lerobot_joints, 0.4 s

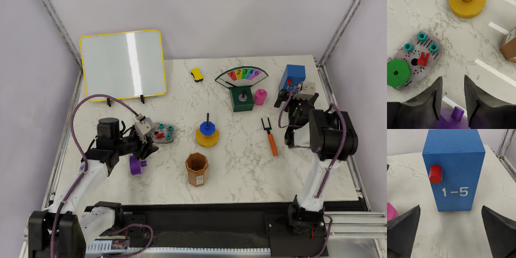R joints -7 117 41 73 3 0, 493 -360 84, 99 -15 -6, -15 -99 -2, 86. L joints -6 59 30 -13 41 32, 256 179 119, 49 -71 -50, -83 -56 -1, 29. Camera -165 11 963, 50 3 -87, 0 -100 -3
{"right_j1.pos": -6.6, "right_j2.pos": 117.1, "right_j3.pos": 40.8, "right_j4.pos": 72.5, "right_j5.pos": 2.7, "right_j6.pos": 0.2, "right_grip.pos": 99, "left_j1.pos": -5.8, "left_j2.pos": 58.9, "left_j3.pos": 30.2, "left_j4.pos": -12.9, "left_j5.pos": 40.8, "left_j6.pos": 32.1, "left_grip.pos": 34}

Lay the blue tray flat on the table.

{"right_j1.pos": -7.7, "right_j2.pos": 120.4, "right_j3.pos": 44.4, "right_j4.pos": 73.4, "right_j5.pos": 1.1, "right_j6.pos": -1.3, "right_grip.pos": 100, "left_j1.pos": -5.8, "left_j2.pos": 58.9, "left_j3.pos": 30.2, "left_j4.pos": -12.9, "left_j5.pos": 40.8, "left_j6.pos": 32.1, "left_grip.pos": 34}
